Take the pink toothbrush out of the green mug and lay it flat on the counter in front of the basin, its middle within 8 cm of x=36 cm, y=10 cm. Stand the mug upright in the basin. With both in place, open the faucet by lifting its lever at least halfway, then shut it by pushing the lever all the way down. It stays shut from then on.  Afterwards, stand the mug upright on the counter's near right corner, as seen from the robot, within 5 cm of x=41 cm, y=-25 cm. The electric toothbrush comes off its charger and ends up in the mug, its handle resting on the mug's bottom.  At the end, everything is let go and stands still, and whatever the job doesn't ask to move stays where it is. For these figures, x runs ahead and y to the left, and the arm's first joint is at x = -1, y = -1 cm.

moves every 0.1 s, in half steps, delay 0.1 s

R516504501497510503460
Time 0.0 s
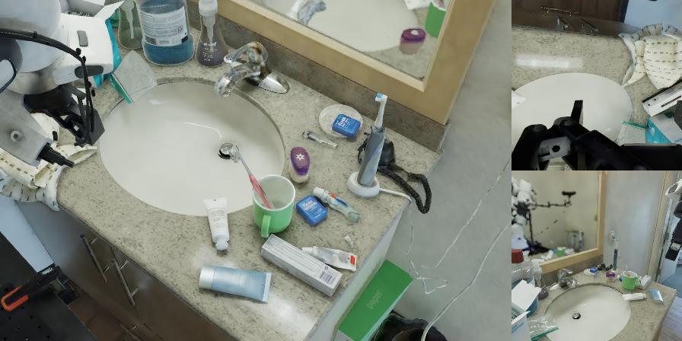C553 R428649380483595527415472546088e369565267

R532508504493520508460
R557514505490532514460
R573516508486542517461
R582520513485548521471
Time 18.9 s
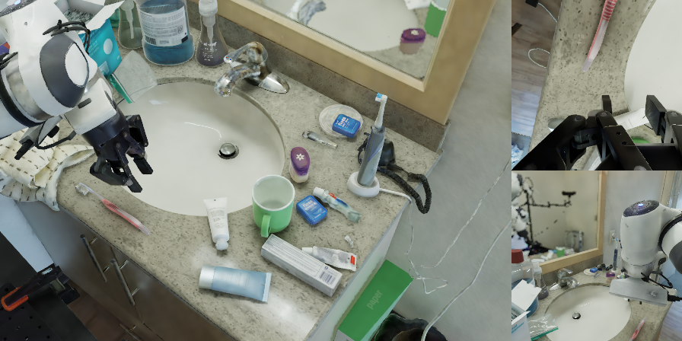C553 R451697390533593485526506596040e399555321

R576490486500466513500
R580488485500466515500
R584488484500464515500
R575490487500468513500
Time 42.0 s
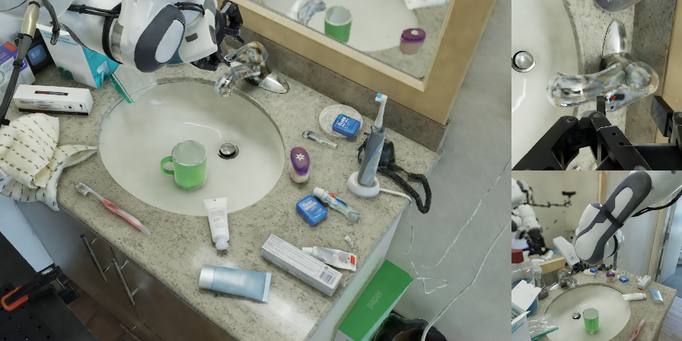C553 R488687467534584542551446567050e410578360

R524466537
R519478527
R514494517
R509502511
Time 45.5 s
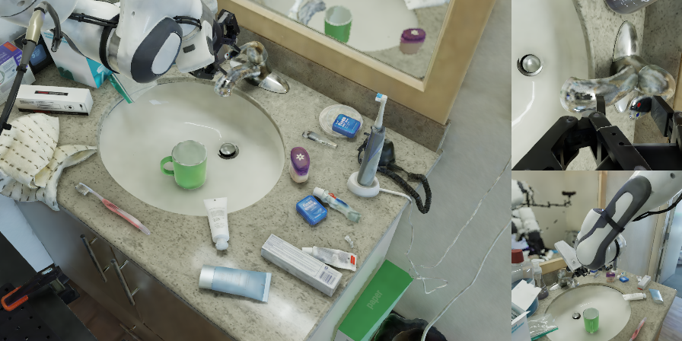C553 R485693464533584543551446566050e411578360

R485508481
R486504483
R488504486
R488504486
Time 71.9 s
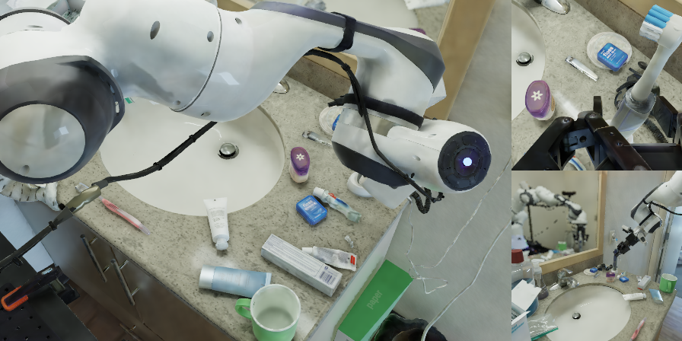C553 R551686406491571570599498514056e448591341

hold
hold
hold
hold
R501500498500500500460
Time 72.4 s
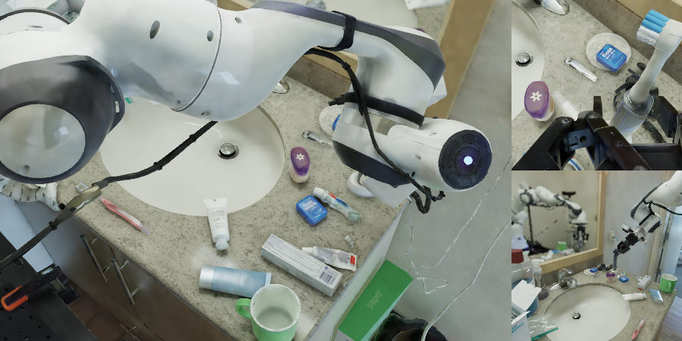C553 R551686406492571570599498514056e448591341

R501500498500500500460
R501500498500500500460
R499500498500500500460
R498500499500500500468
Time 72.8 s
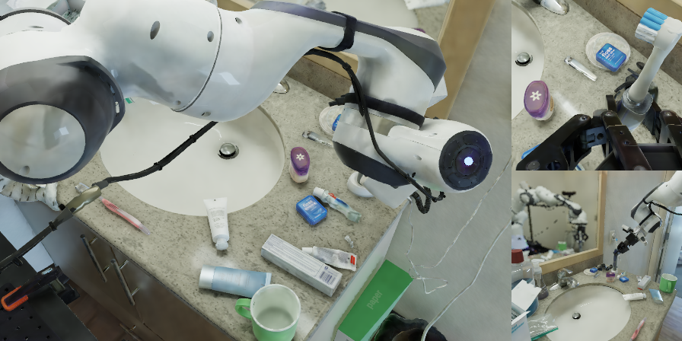C553 R551686406492571570599498514028e448591341

R498500499500500500471
R498500499500500500471
R498500499500500500471
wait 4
R498478499
R498456499
R496422499
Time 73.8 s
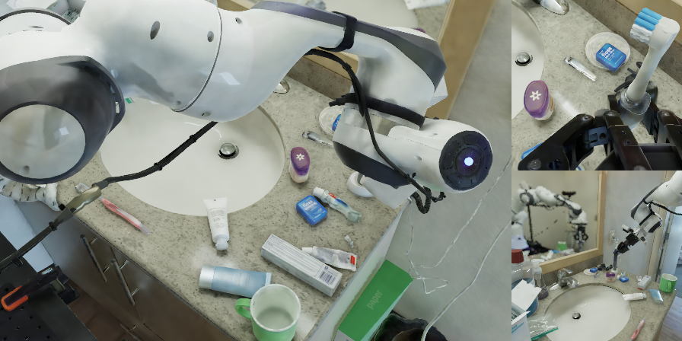C553 R551685406492571570599498514028e447590340

R493392502
R475372478
R458364454498500506490
R438398431498502508490
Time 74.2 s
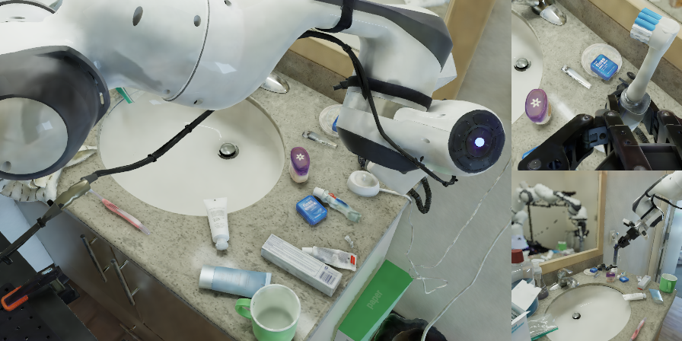C553 R553671404494571570599494515028e445585338

R423434416499502510490
R412464412499502510490
R421482436499500510490
R419488437500498506490
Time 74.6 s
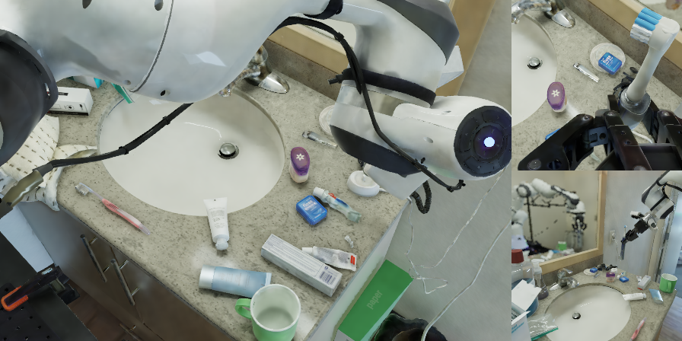C553 R547664392494571570599497512028e439577333

R419488435501496504490
R417488424
R429484438
R428480436
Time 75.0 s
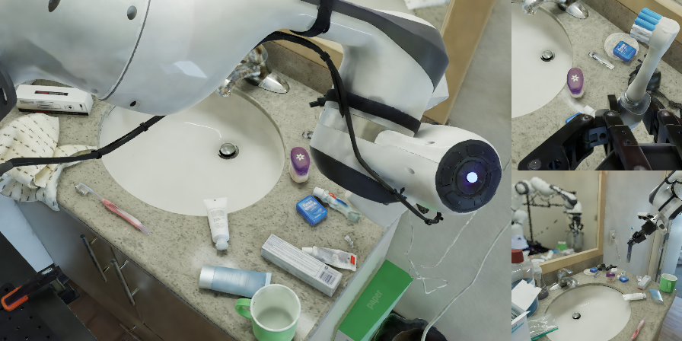C553 R540665383493571570599498512028e434571328

R426480433
R423482424
R435482440
R433480438
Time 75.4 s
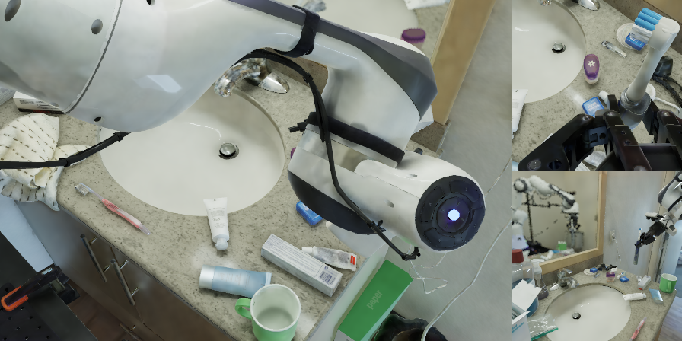C553 R533665373492571570599499513028e430566324

R432480435
R429482426499498502490
R441480440
R440478436
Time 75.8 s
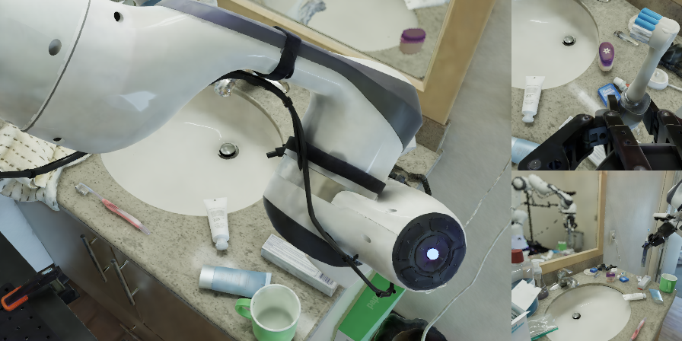C553 R526665363491571570599500513028e425563318

R437478433
R431480424
R443480441
R442478438
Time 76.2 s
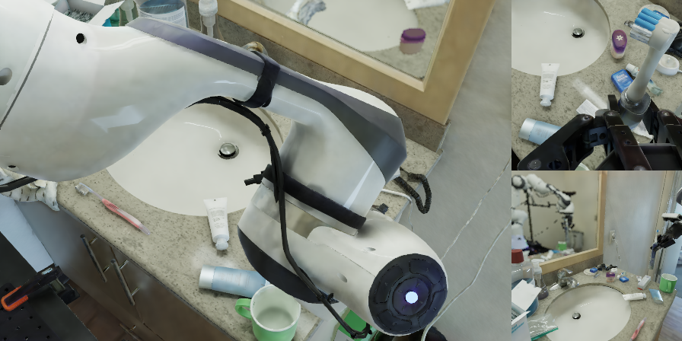C553 R519665353491571570599500512028e420560313

R442478438
R442480436
R447480442
R460480460
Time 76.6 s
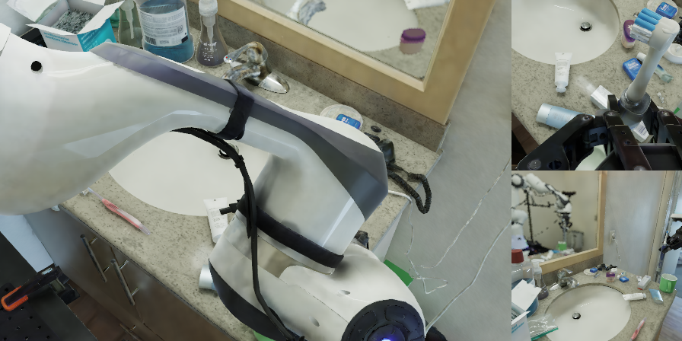C553 R513665344491571570599500512028e416558308

R464480468
R468480474
R471482472
R473482473
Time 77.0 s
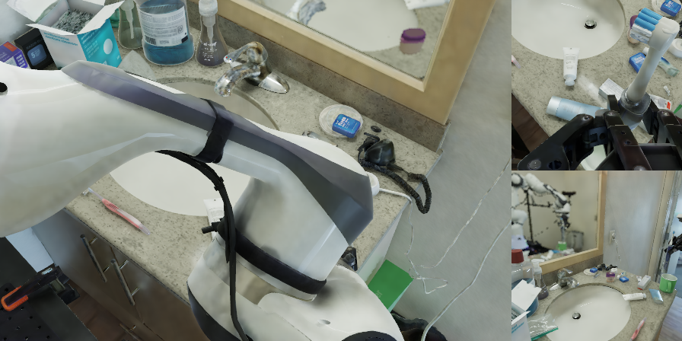C553 R510665340491571570599500512028e413557305

R475482473
R476480476
R478480476
R477480478
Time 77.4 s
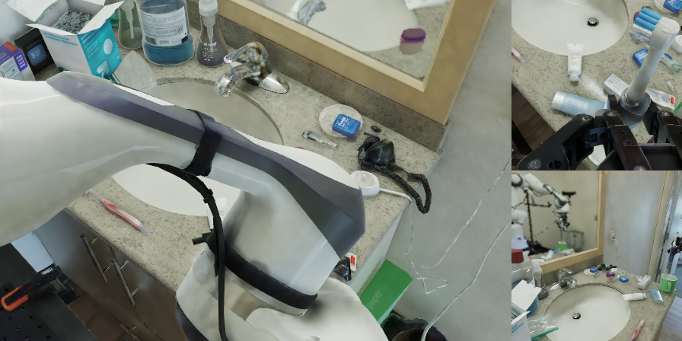C553 R508665337491571570599500512028e411556303

R479480481
R481482486
R485482489
R488482492
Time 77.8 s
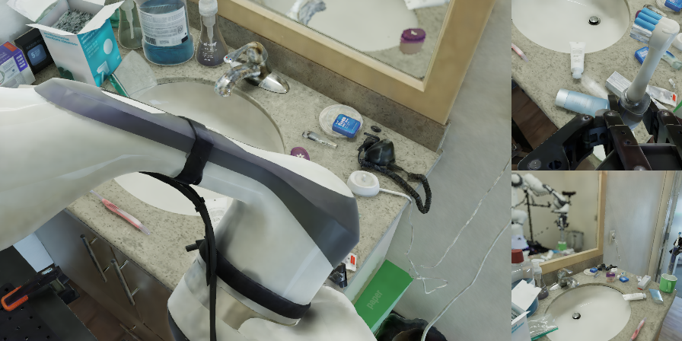C553 R507665336491571570599500512028e410556302

R490482493
R490482493
R491482495
R492486498
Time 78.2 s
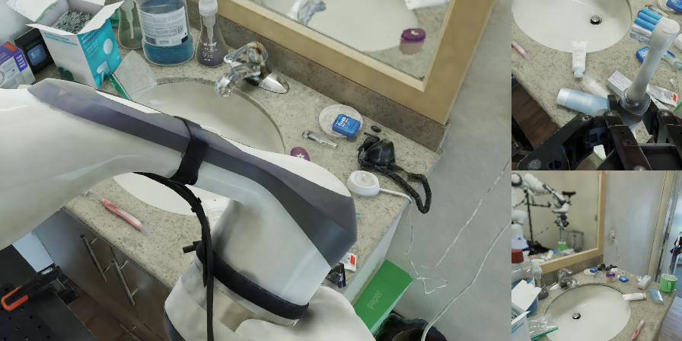C553 R506664335491571570599499514028e409556301

R494492498
hold
hold
R501504502
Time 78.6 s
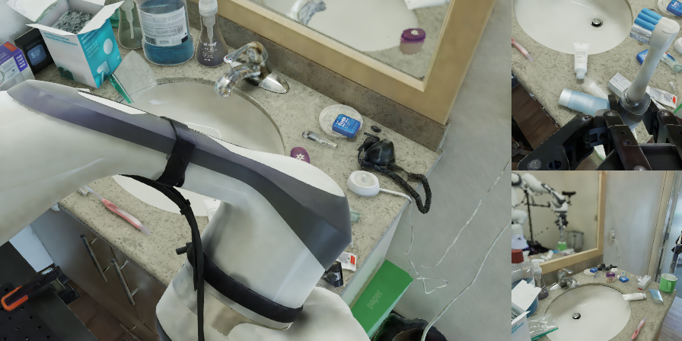C553 R505662335491570570599499514028e408555300

R503504503
R503502503
R504502501
R504502501
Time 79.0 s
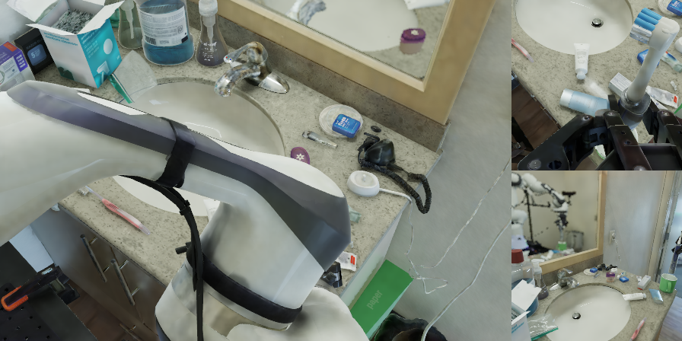C553 R505663335491570570599499513028e408555300

R504502501
R504502501
R504502501
R504502501
R504502499
R504502499
R504502499
R504502499
R504500499
hold
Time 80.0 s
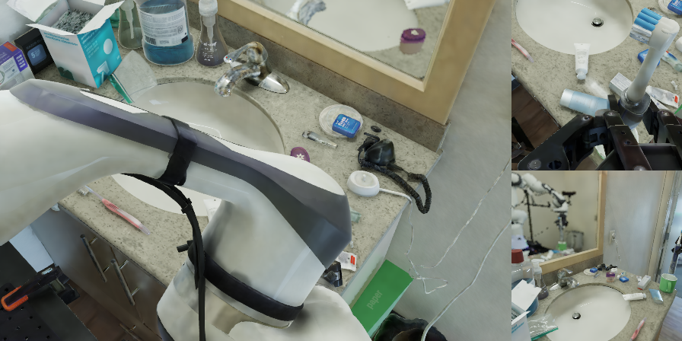C553 R505663335491571570599500513028e408555301

hold
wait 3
R500526500
R500550500
R500578500
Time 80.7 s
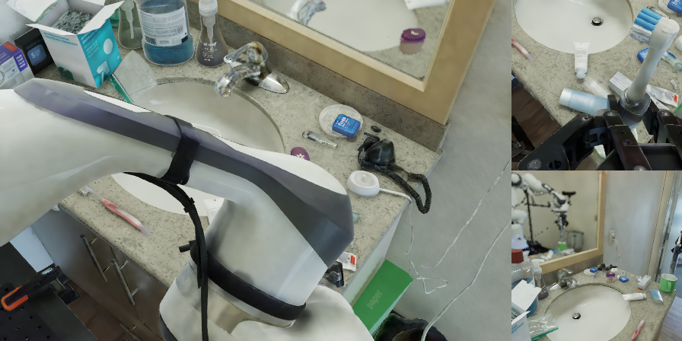C553 R505664335490571569599501513028e410556302

R502596501
R502586501
R503582497
R505570497502500494490
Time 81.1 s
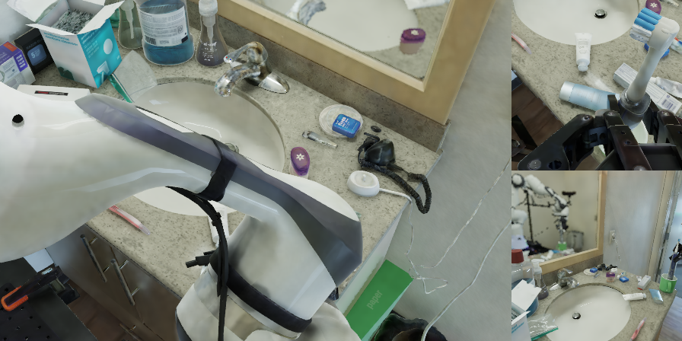C553 R505676335488571569599503514028e416558307

R505562497502500492490
R507548498502500492490
R507542496502500492490
R507534496502500492490
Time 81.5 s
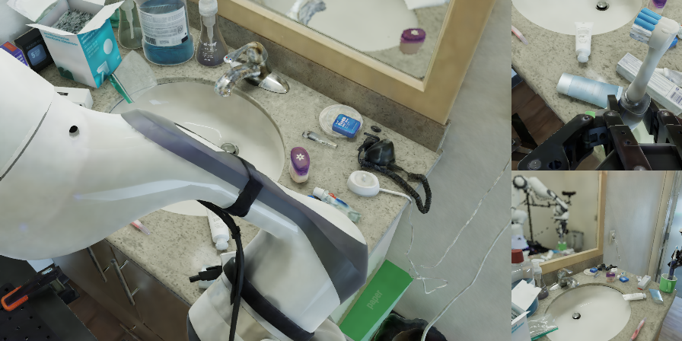C553 R504684335487571569599504514028e422560310

R510530495502502492490
R510526495502502492490
R512524495502502492490
R512524495502500492490
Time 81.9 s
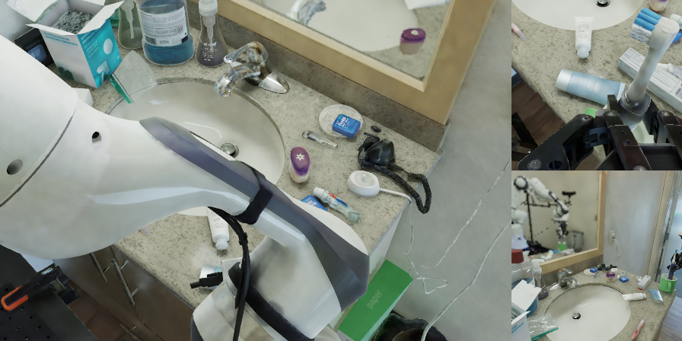C553 R504687335487571569599504514028e424561312

R512524495503500490490
R510520495503500490490
R510514495502502492490
R510510495502502492490
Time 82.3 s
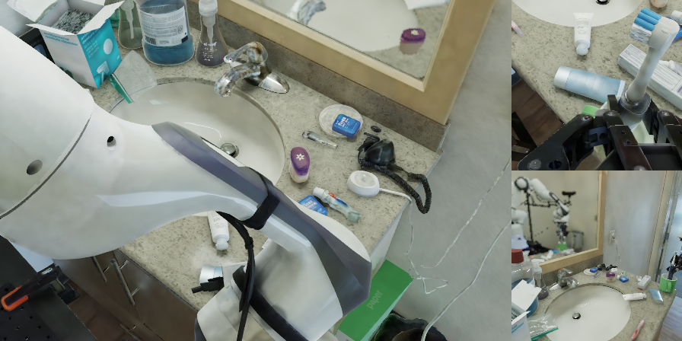C553 R504690335487571569599504514028e426562313

R509506497502502492490
R509504497502502492490
R509504497502500492490
R506504495502500492490
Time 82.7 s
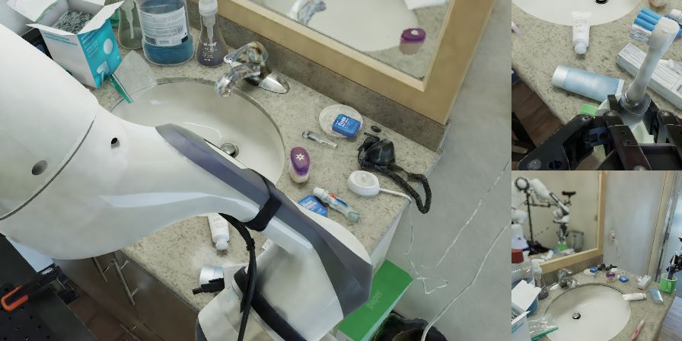C553 R505690335489571570599502514028e427563313

R503504497
hold
R496502499
R496502501
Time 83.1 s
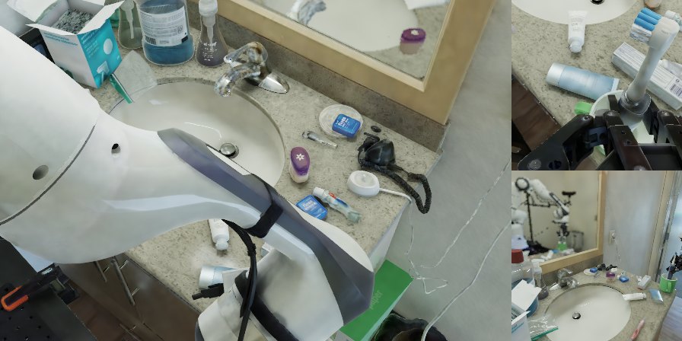C553 R506690335490571570599500514028e427563313

R494502500
R494502500
R494502500
R496502501
R496502501
R496502501498500501531
R496502501498500501531
R496502501498500501531
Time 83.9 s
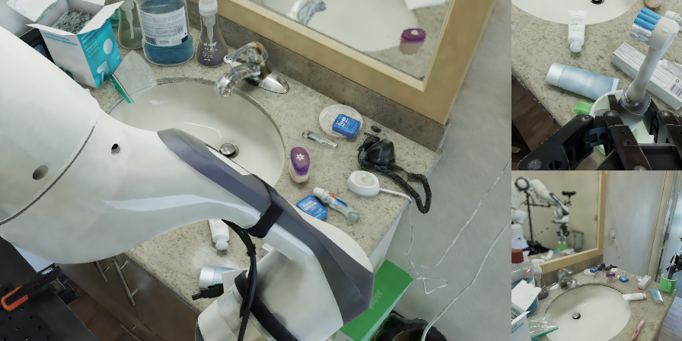C553 R506691335490571570599500514037e427563313

R498498501500500500522
R502492501500500500513
R504492501
R504492501
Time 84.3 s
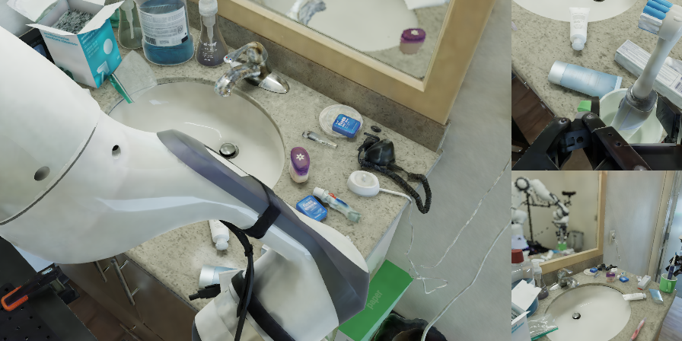C553 R505691335490571570599500514059e427563313

R504492501
R502494499
R502496499
hold
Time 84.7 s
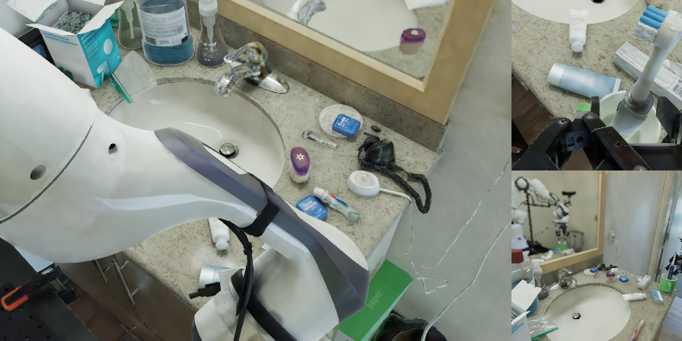C553 R505691335491571570599499514059e426562313

hold
hold
R503480476
R505460456
R510430432
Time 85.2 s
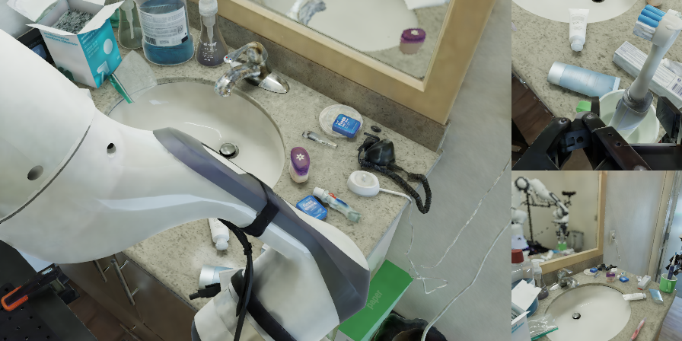C553 R506690333491572569599499514059e425562312

R510406419
R508400421506500502500
R505404424506500502500
R500434452505500504500
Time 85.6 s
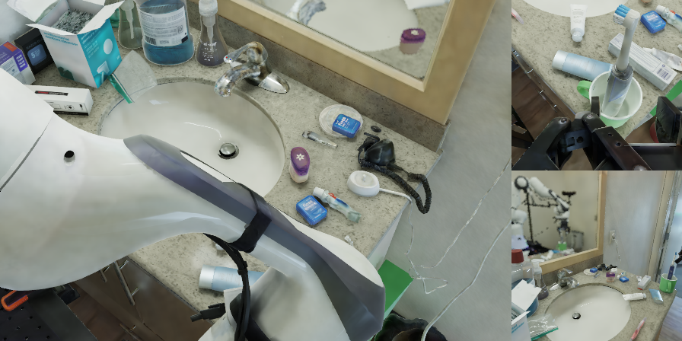C553 R508677320492572568599498514059e421560307

R496462478505500506500
R492486498505498506500
R492498506502498507500
R493500504502498507500
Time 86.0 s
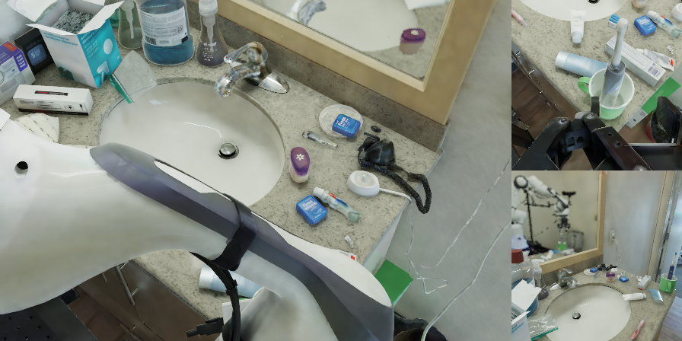C553 R509673317493572569599498513059e419559304

R493500504502498507500
R495502503
hold
R502504499
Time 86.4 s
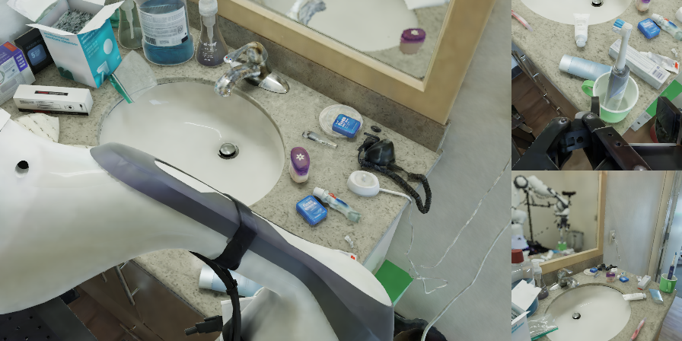C553 R507672318491571570599500513059e419559304

R503502497
R502502499
hold
hold
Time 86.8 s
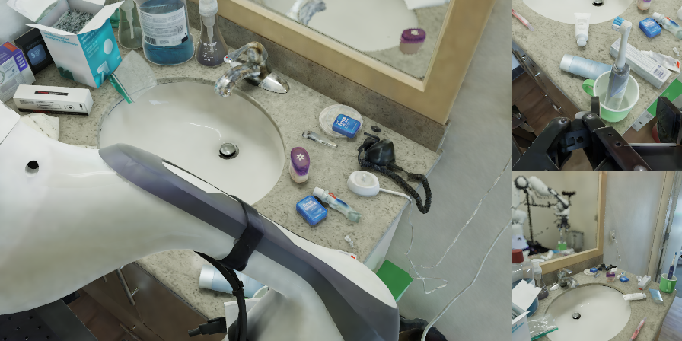C553 R508673317490571570599501514059e420559305

hold
hold
hold
hold
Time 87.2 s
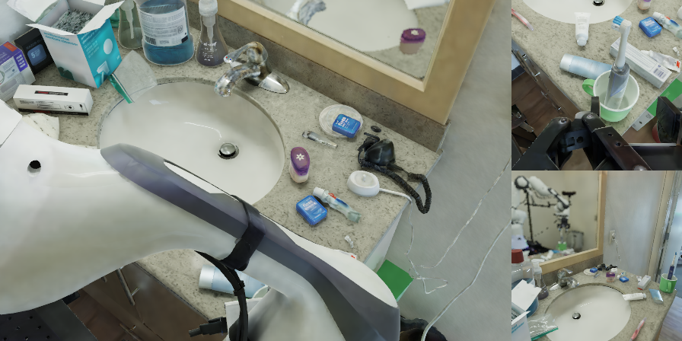C553 R508673317490571570599501514059e420559305

hold
hold
hold
hold
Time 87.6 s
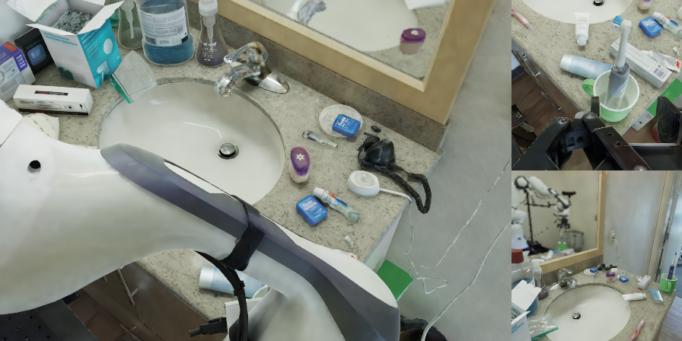C553 R508673317490571570599501514059e420559305

hold
hold
hold
hold
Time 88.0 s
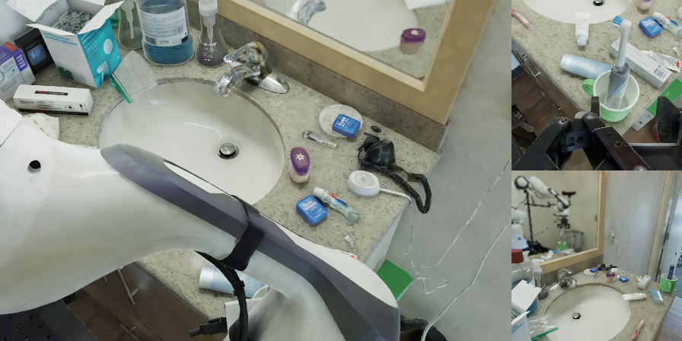C553 R508673317490571570599501514059e420559305

done
